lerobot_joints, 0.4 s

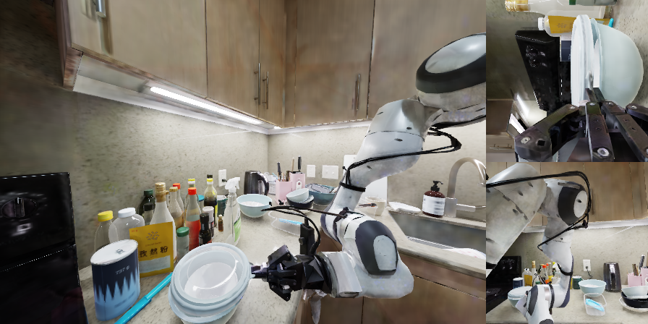R joints -34 37 42 -147 121 111 81, 443 307 94, 47 88 0, 0 0 -100, 3. Camera 176 480 391, 89 -46 -7, -46 -89 0
{"j1.pos": -33.7, "j2.pos": 36.9, "j3.pos": 41.6, "j4.pos": -147.3, "j5.pos": 121.5, "j6.pos": 110.9, "j7.pos": 81.2, "grip.pos": 4}

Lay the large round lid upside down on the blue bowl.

{"j1.pos": -33.2, "j2.pos": 37.4, "j3.pos": 41.1, "j4.pos": -147.0, "j5.pos": 121.4, "j6.pos": 110.7, "j7.pos": 80.7, "grip.pos": 0}
